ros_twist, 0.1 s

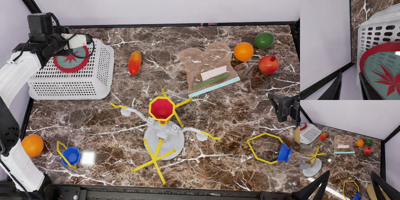R 269 -310 293, 77 27 -58, 33 -94 0, 94. L 559 383 168, 77 2 -64, -64 -1 -77, 39. Camera -6 -5 850, 41 8 -91, 4 -100 -7

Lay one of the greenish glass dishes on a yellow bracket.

right_twist: {linear: {x: 0.000, y: 0.000, z: 0.000}, angular: {x: 0.00, y: 0.00, z: 0.00}}
right_gripper: {position: 0.095}
left_twist: {linear: {x: 0.055, y: -0.017, z: -0.055}, angular: {x: 0.00, y: 0.00, z: 0.00}}
left_gripper: {position: 0.000}
